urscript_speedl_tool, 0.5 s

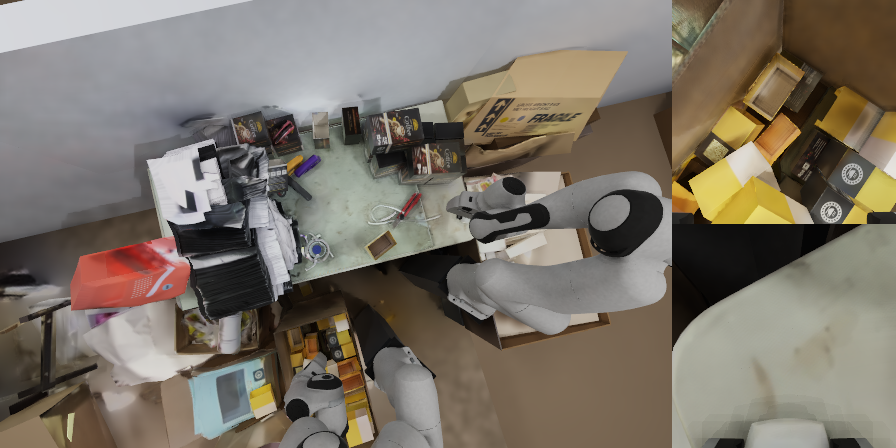R 514 1123 125, -8 97 -24, -95 0 31, 37. L -104 1160 -460, 0 100 -1, 64 0 77, 74. Camera 1137, 1 100 9, 100 -1 0

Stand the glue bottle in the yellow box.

speedl(in_tool([0.057, 0.056, -0.090, 0.20, 0.16, -0.12]), a=5) # right
rq_move(143) # right
speedl(in_tool([0.000, 0.000, 0.000, 0.00, 0.00, 0.00]), a=5) # left
rq_move(14) # left
